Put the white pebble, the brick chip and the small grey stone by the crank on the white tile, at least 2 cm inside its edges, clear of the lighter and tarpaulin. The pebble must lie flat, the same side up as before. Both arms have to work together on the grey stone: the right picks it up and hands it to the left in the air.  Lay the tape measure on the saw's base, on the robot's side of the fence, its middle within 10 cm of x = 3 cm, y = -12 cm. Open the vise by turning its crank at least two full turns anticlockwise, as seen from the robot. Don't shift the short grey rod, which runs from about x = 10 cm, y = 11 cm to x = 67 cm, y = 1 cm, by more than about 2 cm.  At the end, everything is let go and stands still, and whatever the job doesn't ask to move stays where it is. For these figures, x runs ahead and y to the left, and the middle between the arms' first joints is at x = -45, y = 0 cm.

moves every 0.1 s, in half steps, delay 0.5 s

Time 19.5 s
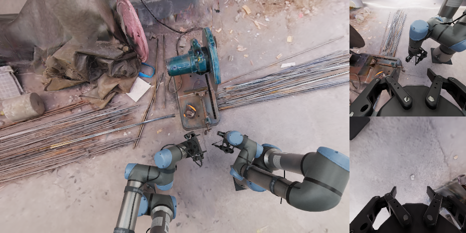C581 R587846269513599507406510532088 L537777259566571524535500406087

hold
R498504500500496500485
R494510501500490500485
R490514501498486500470
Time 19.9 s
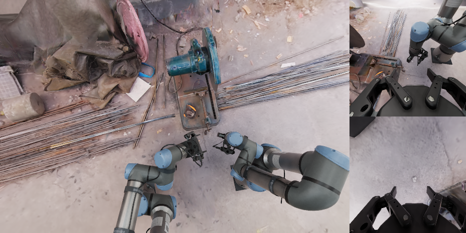C581 R588847269514599506405511529088 L537777259566571524535500406087

R490514501498486498485
R490514501498488498470
R490512501500490500485
R492508503500492500486
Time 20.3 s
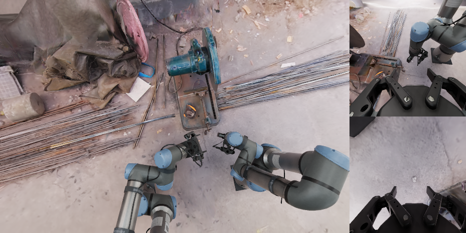C581 R587848269513599507404511527072 L537777259566571524535500406087

R494508501500492500485
R494508501498492498485
R494510501500492500486
R496508502
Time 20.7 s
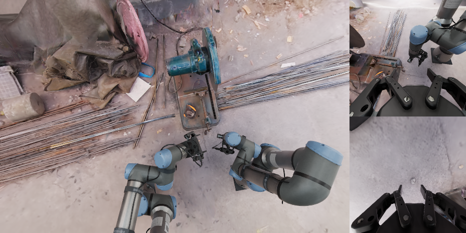C581 R586850269513599507403512520042 L537777259566571524535500406087

R500508502
R500508502
R502508500
R502508500
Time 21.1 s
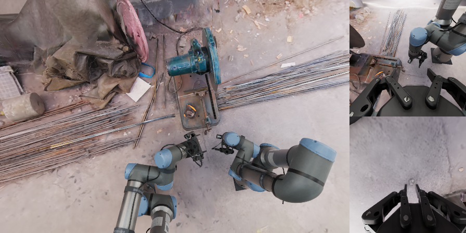C581 R585852269513599507402512515027 L537777259566571524535500406087

R502506500
R502506502
R502504502
R502506500
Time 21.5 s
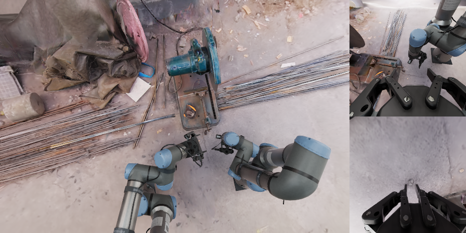C581 R584853270513599507402512514027 L537777259566571524535500406087

R502506500
R502506500
R502506502
R502506500
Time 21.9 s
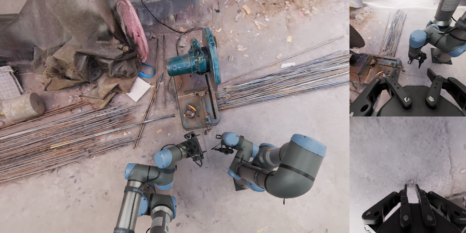C581 R585854270513599507402512514027 L537777259566571524535500406087

R502506500
R502504500
hold
hold
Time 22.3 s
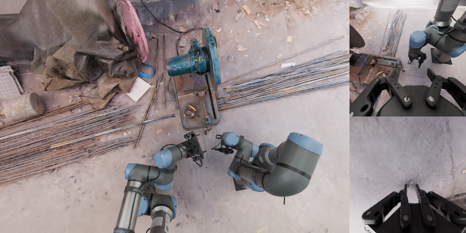C581 R585855270513599507402512514027 L537777259566571524535500406087

hold
hold
R500500500500500500473
R500500500500500500473
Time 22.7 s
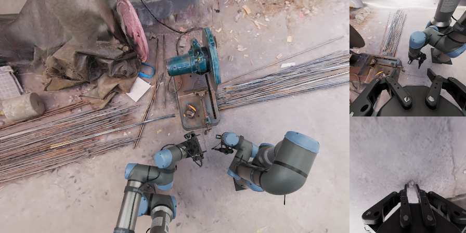C581 R585856270513599507402512514027 L537777259566571524535500406087

R500500500500500500474
R500500500500500500487
R500500500500500500487
R500500500500500500487
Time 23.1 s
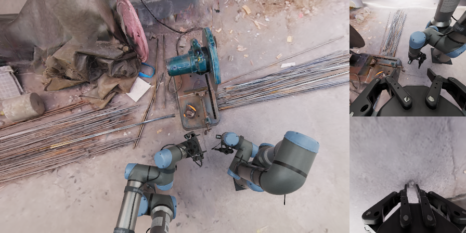C581 R585856270513599507402512514026 L537777259566571524535500406087

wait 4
R500488500
R500476500
R498466500
R498466502
R498476502
R498488502
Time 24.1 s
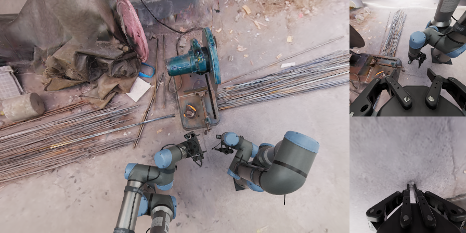C581 R585856270513599507402512514013 L537777259566571524535500406087

R498498500
hold
hold
R492496497498504502490
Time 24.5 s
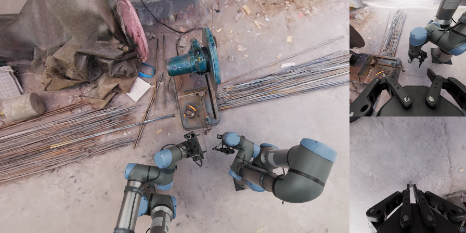C581 R585850270513599507402512514013 L537777259566571524535500406087

R473488491493518511490
R444470484487538526490
R417448479478556537490
R399420477471568545490
R389392478465574550490
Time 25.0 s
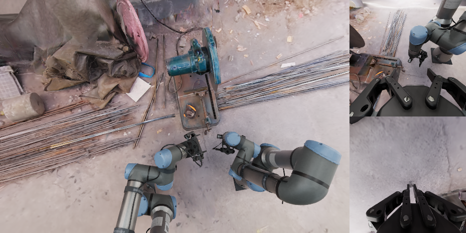C581 R585850270513599507402512514013 L537777259566571524535500406087

R388362484459578553490
R394340487455574551490
R409326492453568547490
R430326489456556543490
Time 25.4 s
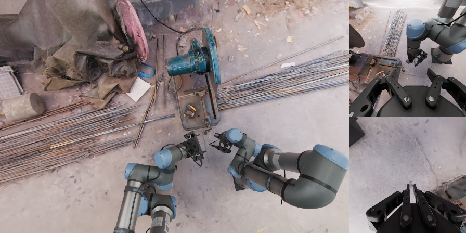C581 R572842266493600494410496543013 L537777259566571524535500406087

R449340491460544537490
R467370492469532529490
R481416496480518518490
R494462497491508507490
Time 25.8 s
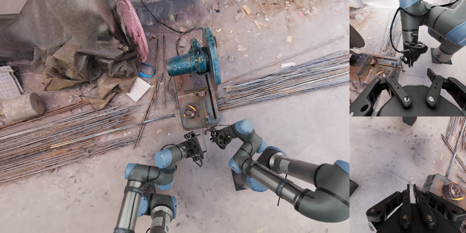C581 R552814263455587480443489581013 L537777259566571524535500406087

R500492500
hold
hold
hold
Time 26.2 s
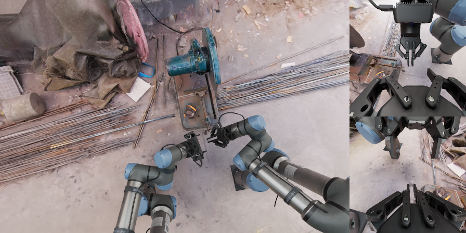C581 R545789262434571476465499594013 L537777259566571524535500406087

L504504502500500500480
L508508503500500500480
L510512503500500500461
L510512503500500500477
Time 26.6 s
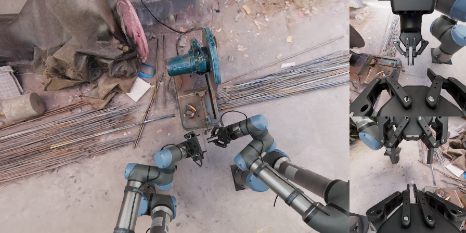C581 R545788262434571475465500594013 L537777259566571524535500406087

L510512503500500500461
L511512505500500500477
L511512505500500500481
L510512503
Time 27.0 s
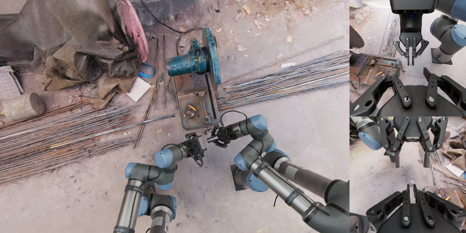C581 R545788262434571475465500594013 L538778259567571524534500406067

L508510503
L508510503
L506508503
L506508503
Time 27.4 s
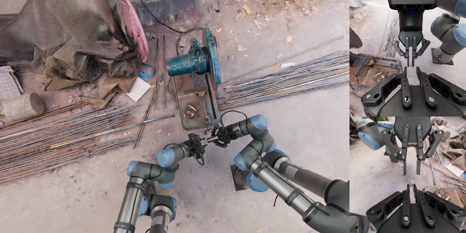C581 R545788262434571475465500594013 L540780260567571524534500406028

L504506502
L506506501
L504506502
L504506502
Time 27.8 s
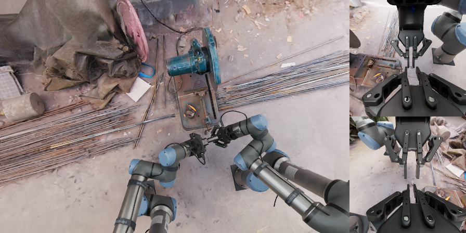C581 R545788262434571475465500594013 L541782260567571524534500406028

L502504502
L504504502
L504504502
L504504502
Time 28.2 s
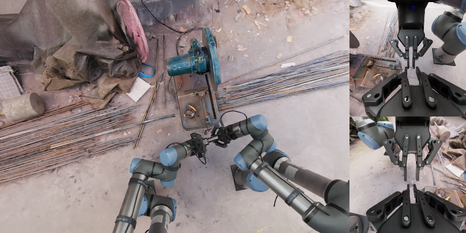C581 R545788262434571475465500594013 L542783261567571524534499406028

L502502502
L502504502
L504504502
L504504502
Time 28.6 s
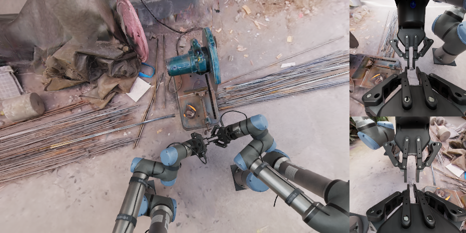C581 R545788262434571475465500594013 L543784261567571524534499406028

L504504502
L502504504
L502502502
hold
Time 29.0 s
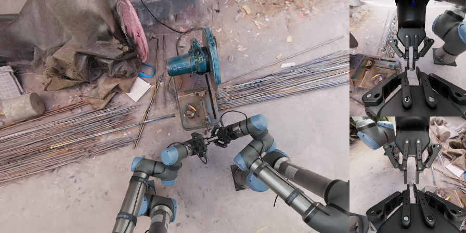C581 R545788262434571475465500594013 L544785261567571524534500406028

hold
L500498502502500500472
L500498502502500500472
L500500500500500500473
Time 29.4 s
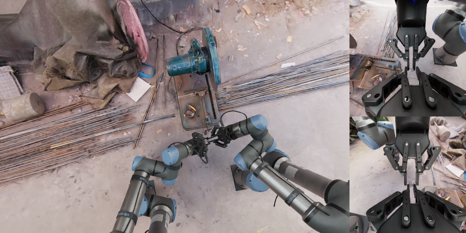C581 R545788262434571475465500594013 L544786261567571524534499406028

L500500500500500500486
L500500500500500500486
L500500500500500500486
hold
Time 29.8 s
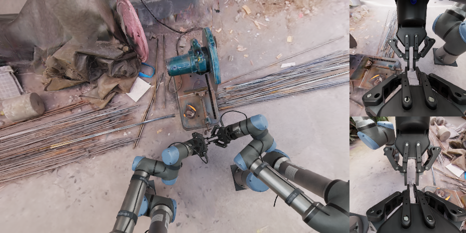C581 R545788262434571475465500594013 L544785262567570524534500406014

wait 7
R498498500500500500514
hold
R498498500500500500516
R500498500500500502507
hold
hold
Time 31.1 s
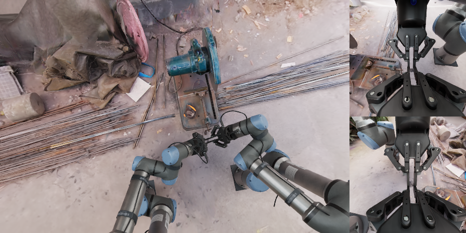C581 R545788262434571475465500594013 L544785262567571524534500406014

hold
hold
L496490498
L492478497
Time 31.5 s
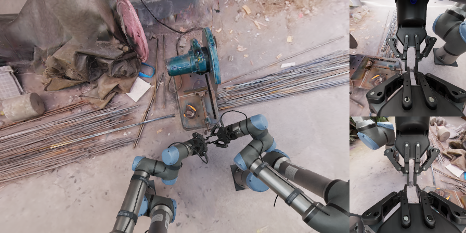C581 R545788262433570476465500594029 L544785262567571524534500406014

L488468497
L488466497
L488468497
L492474499
L494486501
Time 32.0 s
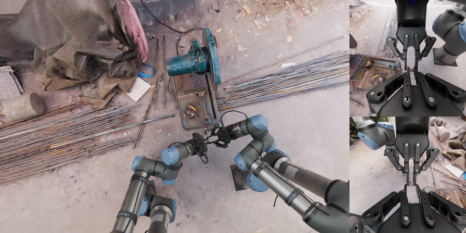C581 R545788262433570475465500594029 L544784261567571524534500406014

L498494502
L498496502
hold
hold
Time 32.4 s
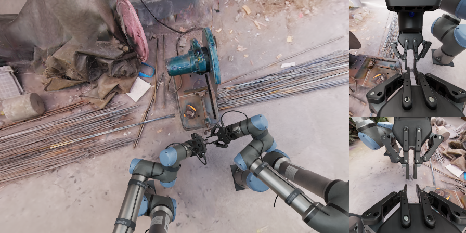C581 R545788262433570475465500594029 L542779260567571524534500406014

L498500514500496500490
L489504543500492502490
L471512590498482502490
L452524636498474504490
L431538676496466504490
L407554705496460504490
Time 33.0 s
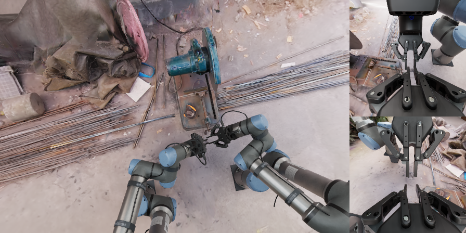C581 R545788262433570475465500594029 L542778261567571524535500406014

L379574724496454504490
L354596729496450504490
L329616726496448504490
L308634714496446502490
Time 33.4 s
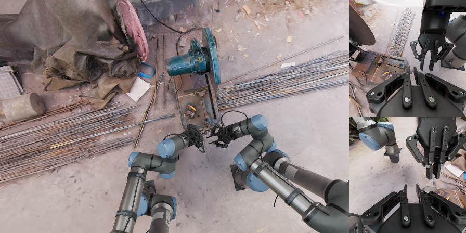C581 R545788262433570475465500594029 L534782282561572533548500412014

L371590631498464502490
L363600613498466502490
L341618612498462502490
L285666634496450500490
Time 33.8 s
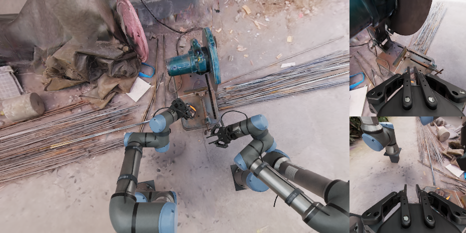C581 R545788262433570475465500594029 L509798324546575548572499431014

L299658598498454500490
L322646569498460500490
L350626544500466502490
L388598526500474500490
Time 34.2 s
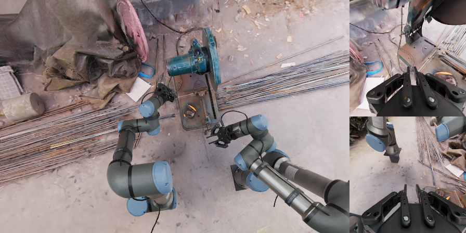C581 R545788262433570475465500594029 L480818350532576557587500451014

L429562512500484500490
L470528505500492500490
L492506501
hold
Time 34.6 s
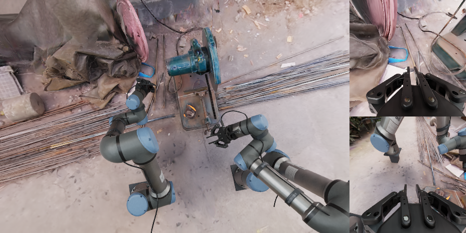C581 R545788262433570475465500594029 L447845365516577562597500476014

hold
hold
L502512500
L500522500
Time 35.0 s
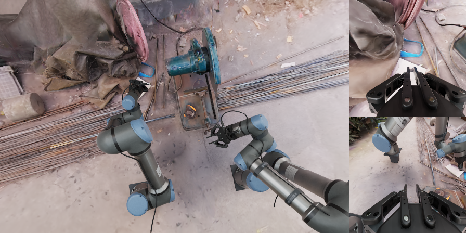C581 R545788262433570475465500594029 L438853366511576564599500483014

L500528500
L500518500
L500512500
L500510502
L500508502
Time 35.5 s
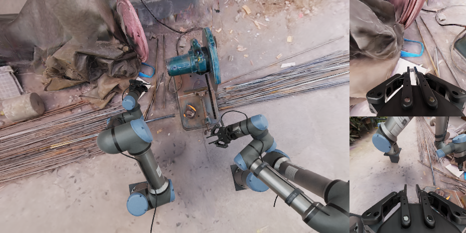C581 R545788262433570475465500594029 L438854366511577563599500483014

L500504502
L500502500500500500514
L500500500500500500513
L500500500500500500513
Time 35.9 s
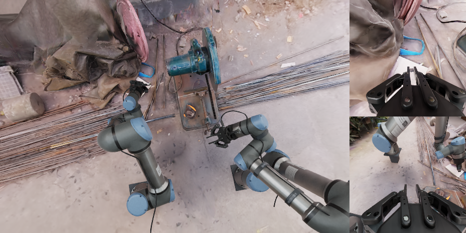C581 R545788262433570475465500594029 L438857366511577563599500483014

L500500500500500500505
L500488500
L500476500
L500466500
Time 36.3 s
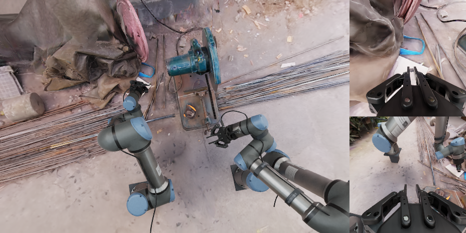C581 R545788262433570475465500594029 L438858366511577563599500483021

L500464500
L500464500
L500470498
L500482498
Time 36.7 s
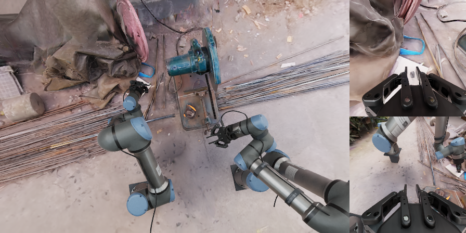C581 R545788262433570475465500594029 L438856366511577563599500483027

L500494498
hold
hold
L520502484494502501500
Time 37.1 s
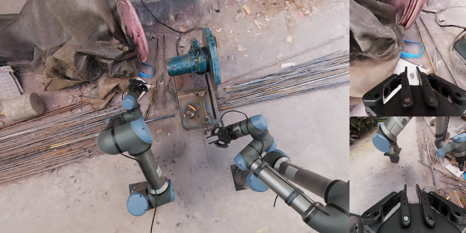C581 R545788262433570475465500594029 L438850366511577563599500483027

L578510435480506502500
L646520360462514504500
L694528280447520510500
L631518337463514508500
L623518302459518512500
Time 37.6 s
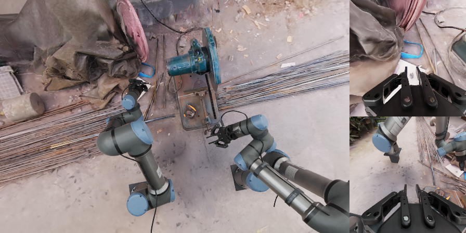C581 R545788262433570475465500594029 L439850366511577563599500483027

L616518252454522517500
L603514280459520514500
L565506298467518516500
L542506312469516515500
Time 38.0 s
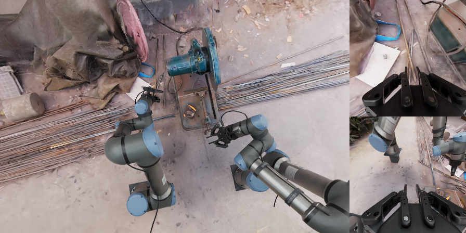C581 R545788262433570475465500594029 L467854334512591539596499474027

L539504307470518517500
L513502416487508509500
L502502480
hold
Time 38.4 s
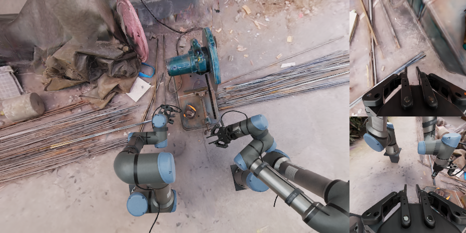C581 R545788262433570475465500594029 L483856300507598516593499464027

hold
hold
L500508498
L500514498500498500500
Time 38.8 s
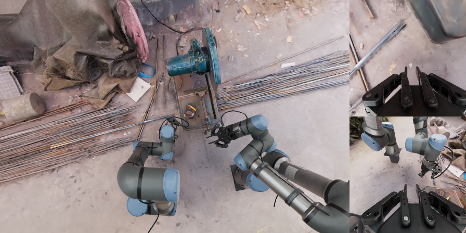C581 R545788262433570475465500594029 L488857276500600503590501457027

L500520500
L500518500500496498500
L500516500
L500514500
L500512500
L500512500500498500500
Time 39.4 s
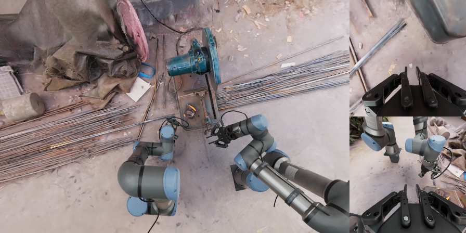C581 R545788262433570475465500594029 L488859276500600503590501457027

L500510500
L500510500
L498508500500498500500
L498508500
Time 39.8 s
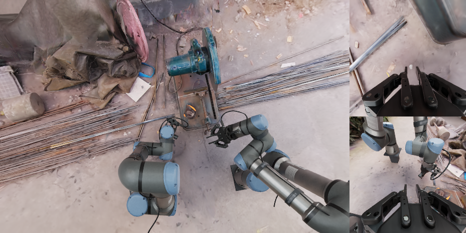C581 R545788262433570475465500594029 L488862276501600503591501458027

L500508500
L500506500
L500506500
L500506500
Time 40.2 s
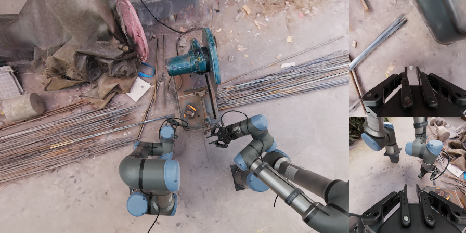C581 R545788262433570475465500594029 L488863276501600503591501459027

L500506500500498500500
L500506500
L500506500
L500506500
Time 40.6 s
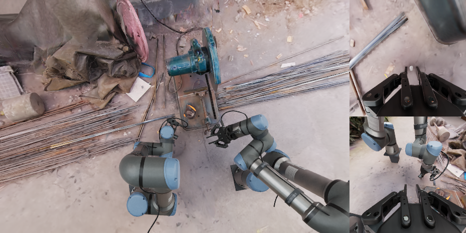C581 R545788262433570475465500594029 L487864276501600503592501460027

L500504502
L500506502
L500506502
hold
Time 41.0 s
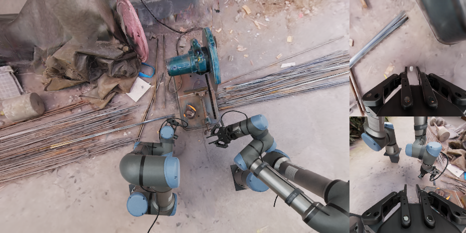C581 R545788262433570475465500594029 L487866276501600503592501461027

L500500500
L500500500
hold
hold
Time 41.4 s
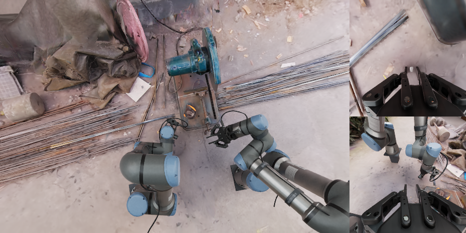C581 R545788262433570475465500594029 L487866276501600503592501461027

hold
hold
hold
hold
